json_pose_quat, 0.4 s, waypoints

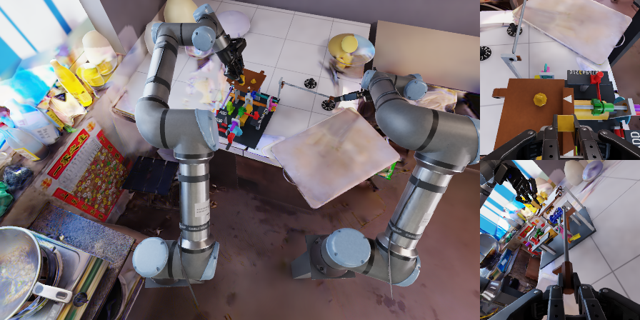R 647 -436 150, 7 94 -35, 63 -31 -71, 17. L 734 -8 215, -23 -44 -87, -89 46 0, 21. Camera -122 18 1068, 47 0 -89, -4 -100 -2
{"right": {"position": [0.647, -0.436, 0.150], "rotation": [0.528, -0.779, -0.257, -0.220], "gripper": 0.017}, "left": {"position": [0.734, -0.008, 0.215], "rotation": [0.220, 0.501, -0.826, 0.132], "gripper": 0.021}}

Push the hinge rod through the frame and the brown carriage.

{"right": {"position": [0.652, -0.426, 0.150], "rotation": [0.528, -0.779, -0.258, -0.219], "gripper": 0.000}, "left": {"position": [0.734, -0.007, 0.206], "rotation": [0.221, 0.502, -0.826, 0.132], "gripper": 0.000}}
